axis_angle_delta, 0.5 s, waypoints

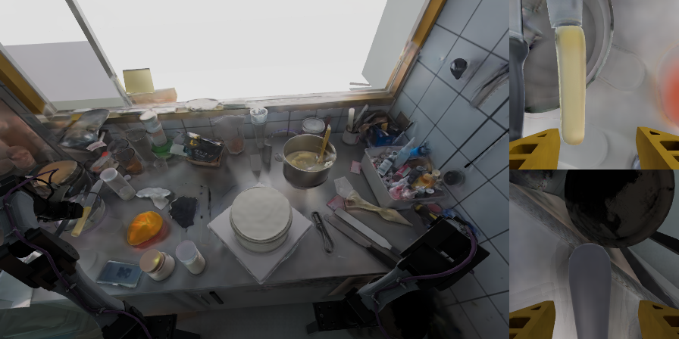R 138 -641 29, -11 -7 -99, -64 77 2, 51. L 363 633 175, 30 1 -96, 6 -100 1, 47. Camera -75 -54 880, 65 -2 -76, -7 -100 -3

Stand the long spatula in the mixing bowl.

right position: 0.1 -0.1 -1.0; rotation: -0.14 0.01 0.99 0.7; gripper: 5.0
left rotation: -0.20 0.14 0.97 0.7; gripper: 4.8
